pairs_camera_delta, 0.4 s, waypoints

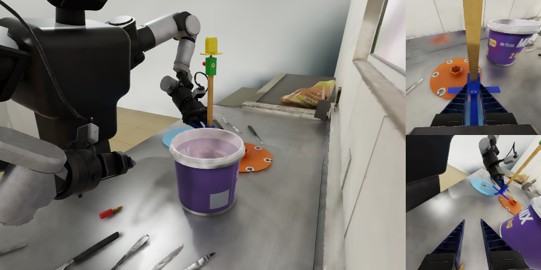R -206 81 644, 19 -2 98, 93 -31 -19, 39. L 22 -12 870, 51 64 -58, -84 22 -49, 26. Camera 424, 0 -91 -41

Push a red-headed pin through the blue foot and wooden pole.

R: position x=-18 y=+57 z=-52 rotation rx=+4.5 ry=+16.7 rz=+22.6 grip=+1 | L: position x=+0 y=+0 z=+0 grip=-26
